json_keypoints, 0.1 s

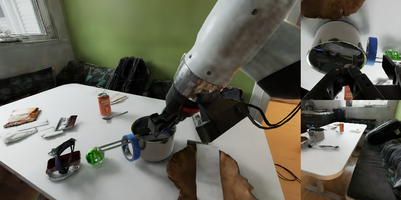R 498 339 192, 48 2 -88, 3 100 4, 45. Camera 254 573 445, 71 -56 -43, -63 -77 -2
{"arm": {"points": [440.0, 336.3, 297.1, 496.8, 306.1, 190.7, 498.7, 371.3, 193.2]}}

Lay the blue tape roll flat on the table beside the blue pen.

{"arm": {"points": [444.8, 347.0, 280.4, 508.2, 319.0, 177.3, 512.4, 383.2, 182.6]}}
